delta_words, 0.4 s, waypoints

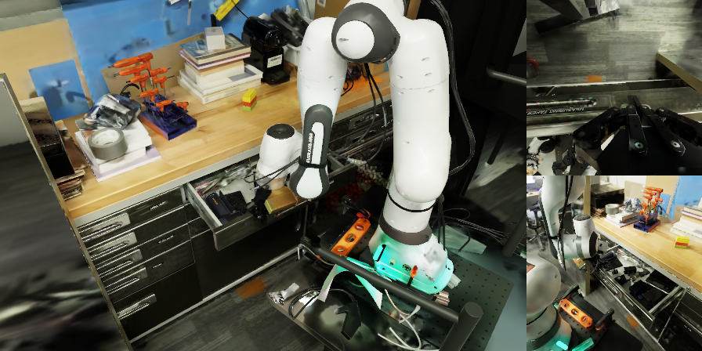R -10 911 836, -15 99 3, -84 -11 -53, 0. Camera 1162, 0 66 75, 100 0 0

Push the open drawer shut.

R left 53 down 12 away 76 tipaway 6 ccw 1 tipleft 7 open 1
